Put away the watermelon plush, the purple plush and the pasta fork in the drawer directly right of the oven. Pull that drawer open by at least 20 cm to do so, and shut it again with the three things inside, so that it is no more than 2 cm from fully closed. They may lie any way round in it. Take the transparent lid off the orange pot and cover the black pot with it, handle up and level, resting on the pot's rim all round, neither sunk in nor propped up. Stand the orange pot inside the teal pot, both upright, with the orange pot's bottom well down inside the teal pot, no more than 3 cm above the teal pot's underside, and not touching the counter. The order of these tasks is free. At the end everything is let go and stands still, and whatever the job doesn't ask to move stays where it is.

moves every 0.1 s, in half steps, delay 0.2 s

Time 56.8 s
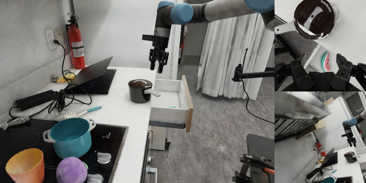C527 R524575457487598483458511590066

R285508329509500484500
R318510352509500487500
R287512306512500487500
R344512351510500490500
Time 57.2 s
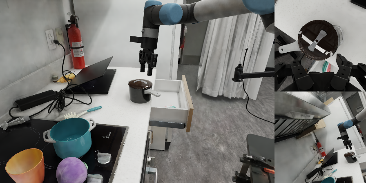C527 R505575443492599485459510590066

R311512295512500490500
R358512339510500493500
R324510275515500492500
R365510322511500494500
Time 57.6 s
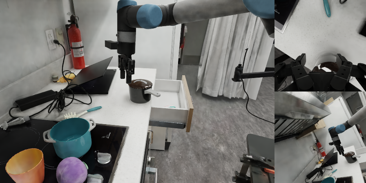C527 R484575422497599490459508591066

R338510255517500494500
R376510307513500495500
R357508243517500497500
R393508298513500498500
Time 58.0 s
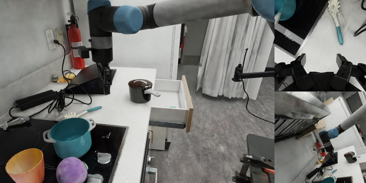C527 R465575397499600496459503591066

R383508239516500501500
R413508298513500501500
R407508248516502504500
R434508307511500502500
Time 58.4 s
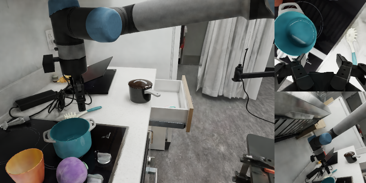C527 R451575369499600502459498591066

R433506270511502505500
R441506259513502507500
R454506306509502505500
R464506316509500505500
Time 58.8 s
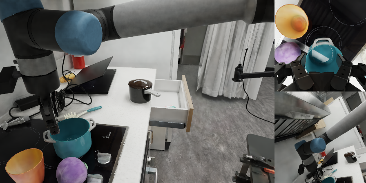C527 R443575343498600508460492591066

R474508358507500504500
R483508402
R490510438
R495510468
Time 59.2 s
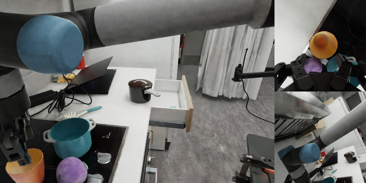C527 R439575322495599511460488591066

R497510486
R498510493
R497510497
R499510499
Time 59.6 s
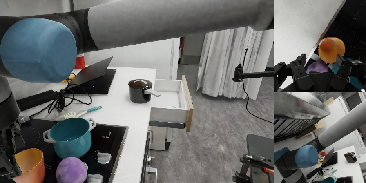C527 R438575318495599512460487591066

R500508500
R499504501
hold
hold
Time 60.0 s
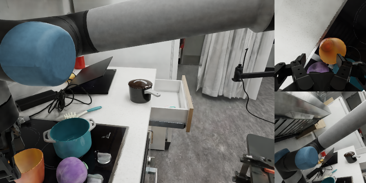C527 R438576318495599512460487591066

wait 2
R501520501
R501558501
R501580501
R501572501
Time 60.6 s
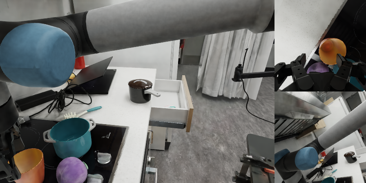C527 R438577318495599512460487591066

R501554501
R501532501
R503518500
R503512500
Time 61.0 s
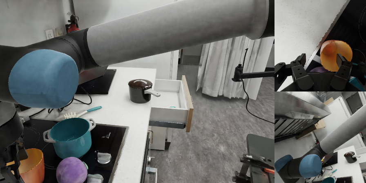C527 R438585318495599512460487591066

R503506500
R501504501
hold
hold
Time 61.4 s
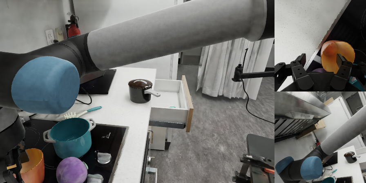C527 R438586318495599512460487591066

hold
hold
R500498500500500500460
R500498500500500500460
R500498500500500500460
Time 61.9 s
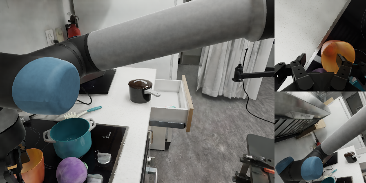C527 R438586318495599512460487591066

hold
R500496500500500500460
R500496500500500500464
R500496500499500501474
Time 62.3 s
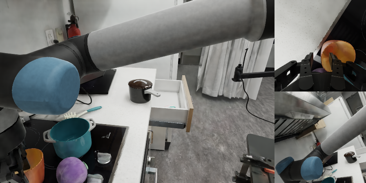C527 R438586318495599512460487591026

R500498500499500501474
R500498500499500501488
hold
hold
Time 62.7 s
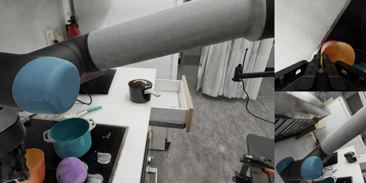C527 R438586318495599512460487591005

hold
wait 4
R499452501
R500404500
R499358501
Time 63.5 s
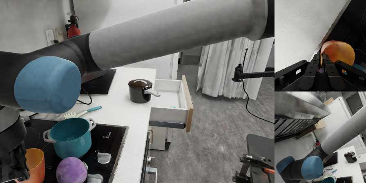C527 R438586318495599511460487591005

R499326501
R500358500
R500398500
R500440500
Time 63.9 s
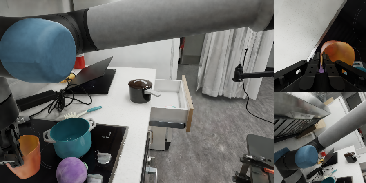C527 R438570318495599511460488591005

R500468500
R499484499
R497490500
R497494500
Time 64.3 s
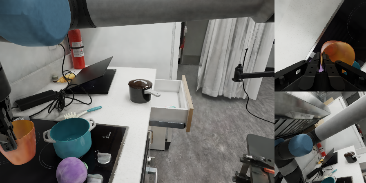C527 R438563318495599511460488591005

hold
hold
R500504500
R500506500
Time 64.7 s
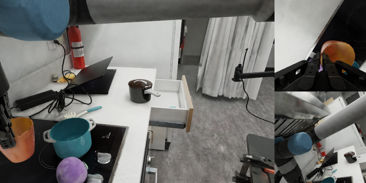C527 R438561318495599511460487591005

R501506499
R501506499
R501506499
R501506499
R501504499
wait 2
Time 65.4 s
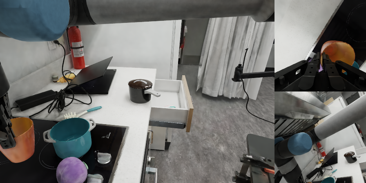C527 R438562318495599512460487591005

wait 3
R516498542
R555498634
R603496717499500501496
R597494701
R601494691
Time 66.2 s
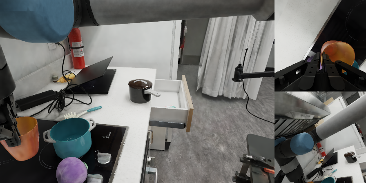C527 R441563326495599511460488591005

R574494629
R549494582
R528492546
R515492525
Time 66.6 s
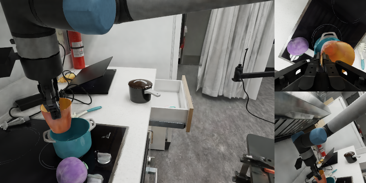C527 R452563347495599511460488591005

R506492514
R503492508
R503494506
R500494503
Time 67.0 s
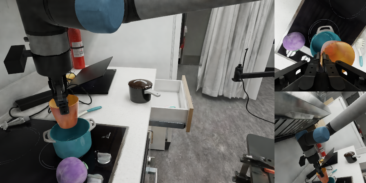C527 R454562350495599511460488591005

hold
hold
hold
hold
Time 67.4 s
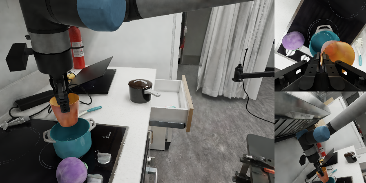C527 R454562350494599511460488591005

R496546499
R494630500
R499674499
R500658497
R503618497
R503574497
R503542497
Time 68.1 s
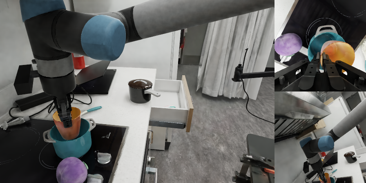C527 R453578351494599511460487591005

R503526497
R503516497
R501508499
hold
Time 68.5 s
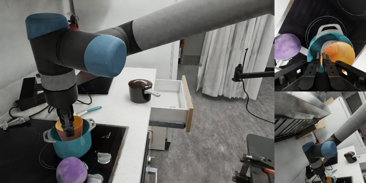C527 R454583351494599511460487591005

hold
R499494499
R499494499
R499494499
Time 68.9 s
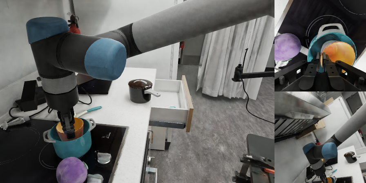C527 R454584350494599511460488591005

R499494501
R499494501
R499496501
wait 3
R500498500500500500514
R500498500500500500511
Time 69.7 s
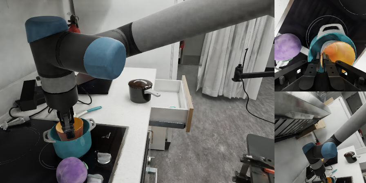C527 R454584350494599511460488591005

R500498500500500500511
R500498500500500500511
hold
hold
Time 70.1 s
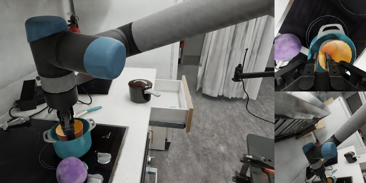C527 R454584350494599511460488591016

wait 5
R503468497
R504436493
R504438493
R503450494
R501470496
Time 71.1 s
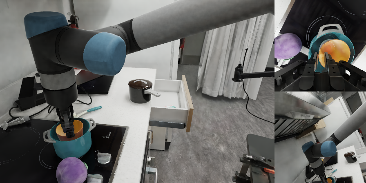C527 R454579350495599511460488591015

R501486499
R501494499
hold
R500504500
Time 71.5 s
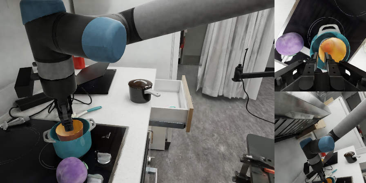C527 R454575349494599511460488591015

R500506500
R500506500
R500506500
R500508500
R500506500
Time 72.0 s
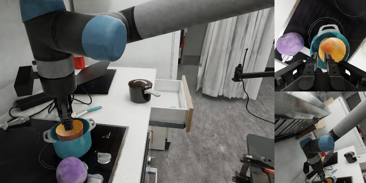C527 R454575349494599511460488591015

R500506500
R500506500
R500506500
R500504500
hold
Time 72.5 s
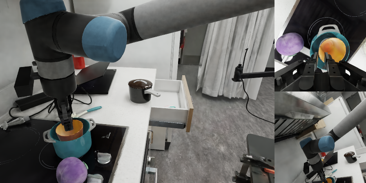C527 R454575349494599511460488591015

hold
hold
hold
hold
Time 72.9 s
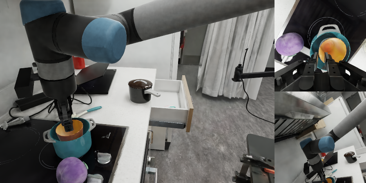C527 R454576349495599511460488591015

R501498499499502501500
R501500496499508501500
R502500489496518502500
R504500481496528502500
R506502473494540503500
R509502464492550503500
R511504459492560503500
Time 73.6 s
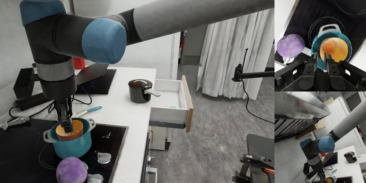C527 R455576348495599510468489594015

R514502453490568502500
R515502449490576502500
R515502446490580502500
R517502444490582502500
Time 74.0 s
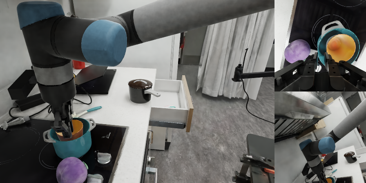C527 R456578343496600507493493599015

R517502444490582502500
R518502446492582500500
R518502448492578500500
R517500453493574499500
